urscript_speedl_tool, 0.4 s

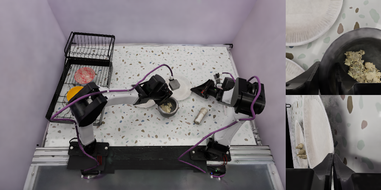R 305 913 552, -65 38 66, 44 89 -7, 3. L 129 860 456, 69 64 33, 44 -1 -90, 19. Camera 942, 1 87 49, 100 -1 0

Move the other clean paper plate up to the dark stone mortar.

speedl(in_tool([0.000, 0.000, -0.001, 0.00, 0.00, 0.00]), a=5) # right
rq_move(255) # right
speedl(in_tool([0.000, 0.000, 0.000, 0.00, 0.00, 0.00]), a=5) # left
rq_move(255) # left
